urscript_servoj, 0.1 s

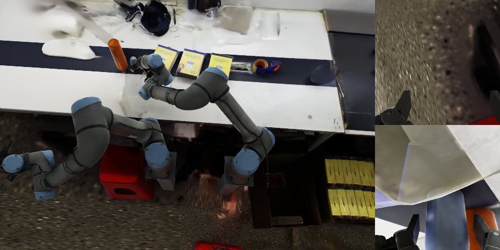R joints -35 -146 -71 -10 90 -181, 636 458 41, 38 56 -73, -82 57 0, 63. L joints 24 -118 -100 -28 74 39, -99 943 111, 9 46 -88, 95 -31 -7, 88. Camera -328 45 1475, 37 3 -93, 8 -100 0
servoj([-0.6159, -2.5512, -1.2417, -0.1732, 1.5731, -3.1637]) # right
rq_move(72) # right
servoj([0.4190, -2.0517, -1.7488, -0.4969, 1.2978, 0.6838]) # left
rq_move(0) # left

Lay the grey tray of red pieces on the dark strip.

servoj([-0.6196, -2.4411, -1.3635, -0.1591, 1.5776, -3.1659]) # right
